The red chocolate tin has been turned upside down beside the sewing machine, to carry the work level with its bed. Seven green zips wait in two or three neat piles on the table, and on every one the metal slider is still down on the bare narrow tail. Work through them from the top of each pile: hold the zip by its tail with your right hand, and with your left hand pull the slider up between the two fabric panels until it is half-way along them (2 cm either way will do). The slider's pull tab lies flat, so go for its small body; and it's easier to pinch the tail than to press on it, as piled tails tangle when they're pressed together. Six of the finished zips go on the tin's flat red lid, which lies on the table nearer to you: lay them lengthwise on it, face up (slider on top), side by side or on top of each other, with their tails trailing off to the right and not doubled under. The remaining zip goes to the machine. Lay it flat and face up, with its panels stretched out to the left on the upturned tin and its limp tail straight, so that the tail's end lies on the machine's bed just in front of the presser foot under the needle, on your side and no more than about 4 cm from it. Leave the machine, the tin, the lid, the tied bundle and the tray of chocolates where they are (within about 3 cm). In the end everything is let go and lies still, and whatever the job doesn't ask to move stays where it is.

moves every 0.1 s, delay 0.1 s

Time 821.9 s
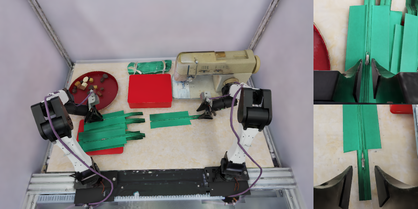C560 R545733363411546494495503600041 L420730360580559513528483406017

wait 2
L500499499
L500501499
L500504498
L501505498
L500505499
L499504501
L498503502
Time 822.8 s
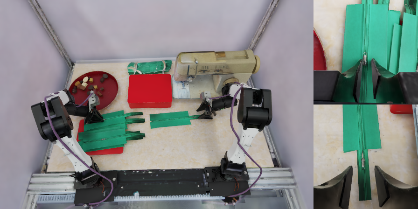C560 R545733363411546494495503600041 L421731359580558513528482406017

L498503502
L499503502
L499503502
L499502502
L499502501
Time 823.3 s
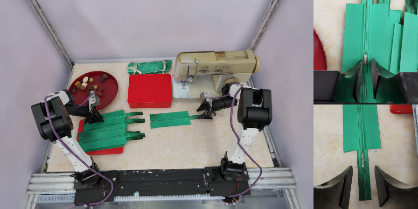C560 R545733363411546494495503600041 L421732360580558513528483405017

hold
hold
hold
hold
hold
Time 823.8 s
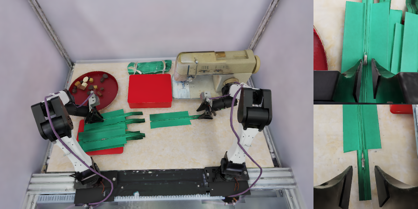C560 R545733363411546494495503600041 L421732360580558513528483405017

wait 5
L500500500
L499501501
hold
hold
L499500501500500500483
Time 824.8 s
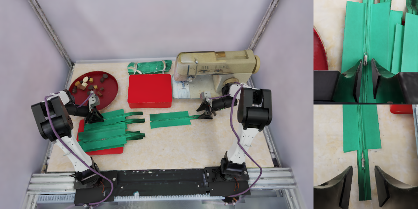C560 R545733363411546494495503600041 L421732360581558514528483405017

L498500501500500501483
L499500501500500501491
L499499500500500501493
L498499500500500501493
L498499500500500501493
L499491500
L499483500
L499484501
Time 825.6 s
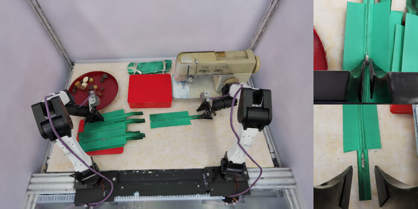C560 R545733363411546494495503600041 L421732360581557514528483406008

L499484500
L501485500
L502486500
L502486500
L502486500
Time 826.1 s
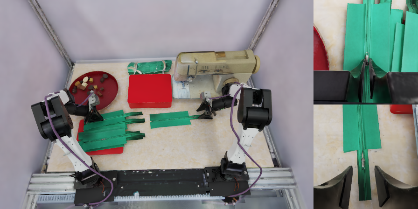C560 R545733363411546494495503600041 L420732360580559513528483405008

L501486501
L501488501
L501491502
L502496501
L502499501
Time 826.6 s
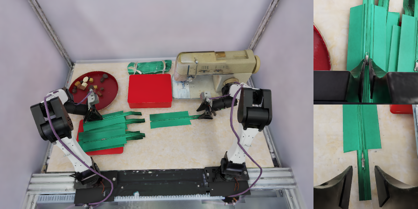C560 R545733363411546494495503600041 L420728360580559513528483405008

hold
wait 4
L501492501
L501484501
L501469501
L501456501
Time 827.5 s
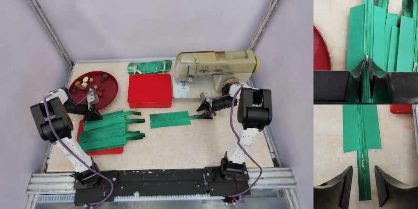C560 R545733363411546494495503600041 L420727360580558513528483405008

L502458499
L503466496
L505482492497500498493
L505493491497501498493
L512497485501503500493
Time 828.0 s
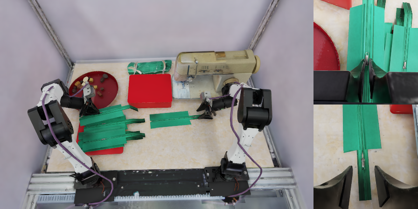C560 R545733363411546494495503600041 L420714361580559515528486405008

L519498479504505501493
L528499469508508503493
L532501468512511504493
L523504478511509503493
L516506487510508503493
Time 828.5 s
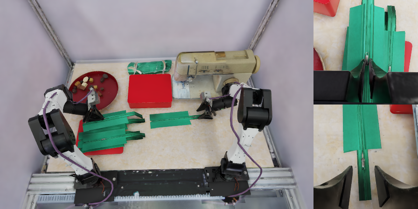C560 R545733363411546494495503600041 L430712349580559512521491403008

L510508493508506502493
L507513495506505501493
L503514497504503501493
L493522500504502501493
L486528500503502501493
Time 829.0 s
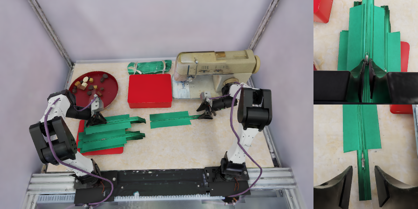C560 R545733363411546494495503600041 L432713346580559512517496402008

L486526499
L483529499
L484528497
L484529496
L485527495
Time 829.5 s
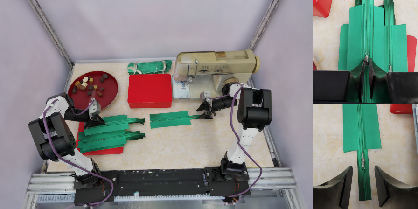C560 R545733363411546494495503600041 L427719347580558514517499402008

L488525495
L490524494499502502493
L491524493498502502493
L491524493498502502493
L492522493497502502493
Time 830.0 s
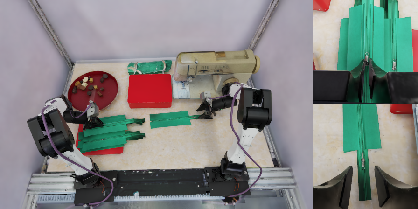C560 R545733363411546494495503600041 L425723347581557515518500402008

L493522493497502503493
L494522493497503503493
L495521493497502503493
L495519493497502502493
L495517493497502502493
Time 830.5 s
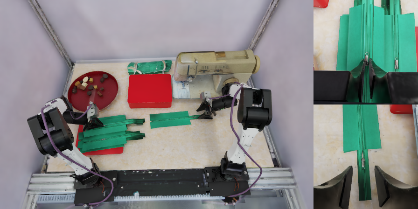C560 R545733363411546494495503600041 L424725347581557515517501402008

L495516493497502502493
L496516492497502502493
L496515492497502502493
L496513493497502502493
L496508496
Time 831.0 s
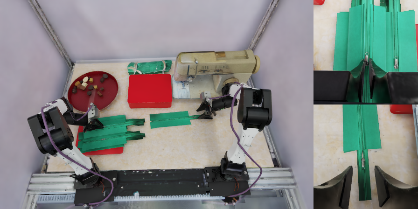C560 R545733363411546494495503600041 L424728346580558513516499401008

L497504498
hold
hold
hold
hold
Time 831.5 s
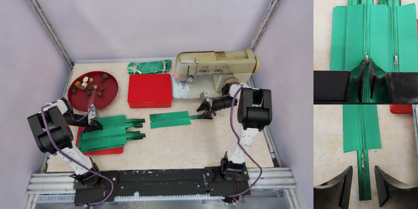C560 R545733363411546494495503600041 L423729345579560512516499401008

hold
L501500500
L501501500
L501501500500500500515
L500501501500500500515
L500500501500500500513
hold
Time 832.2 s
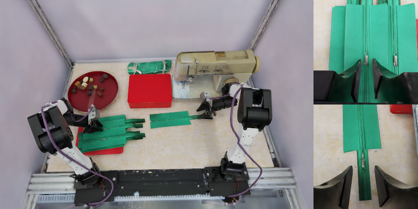C560 R545733363411546494495503600041 L423729345579560511516498401021

hold
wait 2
L500491501
L500482501
L500476501
L500471501
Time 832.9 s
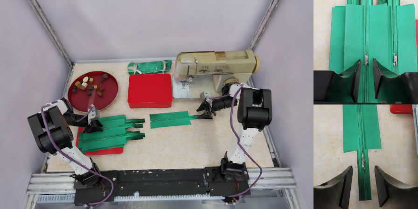C560 R545733363411546494495503600041 L423728345579560511516498401022

L501475500
L502480498
L508486499
L513489501
L527490505501500499500
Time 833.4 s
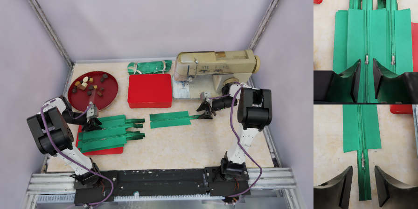C560 R545733363411546494495503600041 L423725346579560511516498401022

L539492508
L539494508
L541493512502497497500
L541493516503496496500
L547494517503496496500
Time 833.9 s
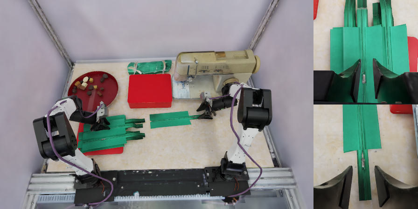C560 R545733363411546494495503600041 L435725345579562507511497401022

L538492515503496495500
L538492517503495495500
L540491518503495495500
L548492518503496495500
L541490515503497495500
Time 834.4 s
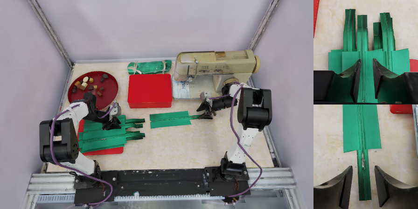C560 R545733363411546494495503600041 L449727347579561507511496401022

L538489518504496495500
L539490519504496495500
L546491519504497495500
L538492516504498496500
L537493518504496497500
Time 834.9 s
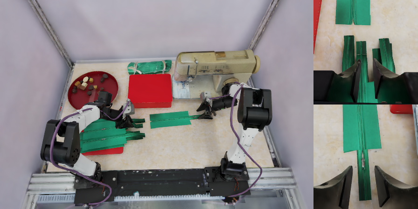C560 R545733363411546494495503600041 L465726349581559506510496401022

L538496519503496497500
L546498519503497498500
L538498515503498498500
L538495519504496497500
L541490524505496496500
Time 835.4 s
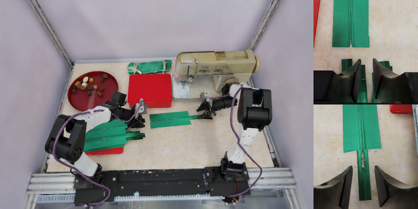C560 R545733363411546494495503600041 L479729350581559504509494401022

L549489525506497496500
L543487523506498496500
L543484525507497495500
L544484527507496495500
L553485527507497495500
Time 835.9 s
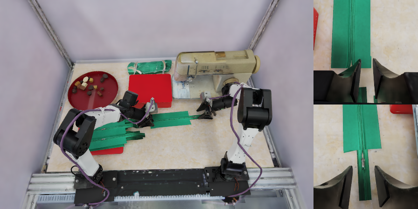C560 R545733363411546494495503600041 L490731352581559504509494401022

L545485522507498495500
L545484522507497494500
L546483524507496494500
L554483526507497494500
L547482521507498494500
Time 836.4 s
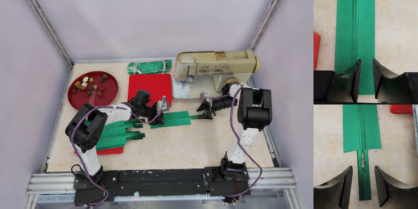C560 R545733363411546494495503600041 L507732356581559504509495401022

L546483520506498494500
L547483521506497493500
L554484523506498493500
L548484518506498493500
L542486516506498493500
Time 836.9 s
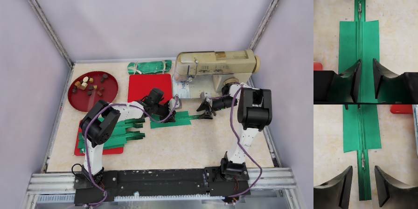C560 R545733363411546494495503600041 L521734359581558503508495400022

L537486516506497493500
L537486517506497493500
L535486516506498493500
L532484514506498493500
L529482513506498493500
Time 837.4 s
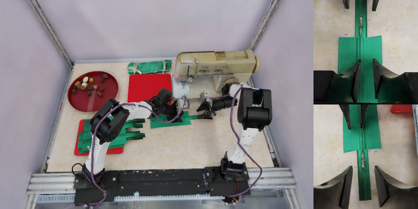C560 R545733363411546494495503600041 L528737360581558504508495400022

L526482513506498493500
L526482512506498493500
L525484512506499493500
L525485511506499493500
L523485510505499493500
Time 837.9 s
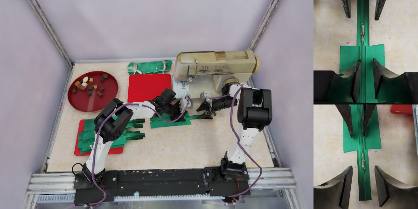C560 R545733363411546494495503600041 L533738362582557505508496400022

L519486508505498494500
L517486507504498495500
L515486506504498495500
L515486506504499495500
L515486506504499495500
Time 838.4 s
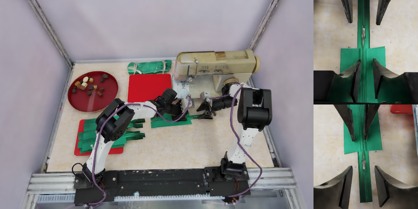C560 R545733363411546494495503600041 L534738362582556505509497400022

L514486506504499495500
L510487506504499496500
L506489505503499497500
L502492504
L501495502
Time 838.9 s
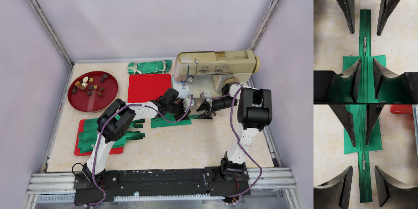C560 R545733363411546494495503600041 L538735364584553508510500400022

L500497501
L499497501
L499498500
L499498500
L499498500
L499498500
L499498500
L499498500
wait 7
R501499496 L509500502
R501498492500501501500 L518501504
R503495483500501502500 L525504506
R503494486 L520513502
R502492493502501502500 L509527495495500504500
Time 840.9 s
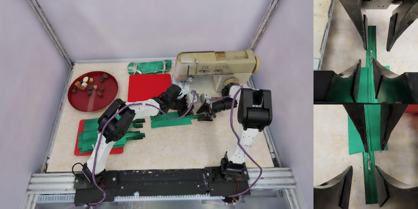C560 R545733359411545493496506600041 L545727368587547510509505401022

R501493499503500502500 L499533492494500506500
R499495499 L497529494494499505500
R499495499 L498525495495499504500
R499495498 L498524495495499504500
R499495498 L498523496496499504500
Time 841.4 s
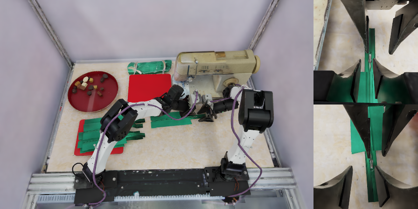C560 R546732359411545494495504600041 L545731366586550509509502400022

R500496499 L499516496497500503500
R499497499 L500508497
L501501498
L502497499
L501496500
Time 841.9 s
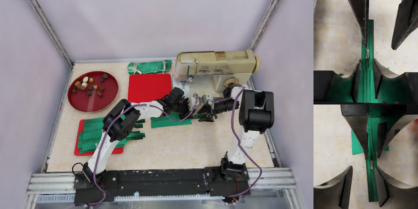C560 R546731359410544495496503600041 L544736365584553508509499400022

L501496501
L501496501
L501496501
L501496501
L501496501
L501496501
L501497501
L501497501
L500498501
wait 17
R501499496
R503498492500501501500
R505496487
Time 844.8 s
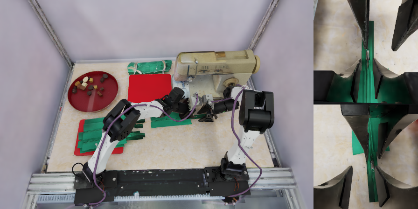C560 R545732358410544494496504600041 L544736365585553508509499400022

R506493486501502502500
R505491486
R503492487
R501493489500500503500 L502499499500500500494
R501494489499500503500 L504500499500500500494
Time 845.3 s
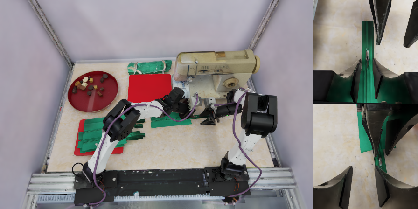C560 R547730353410543497498502600041 L544736365585553508509499400020

R502494488499501503500 L505500500
R501494491499501503500 L505500500
R499493494 L508500500
R498494497 L510501500
R498495498 L509501500
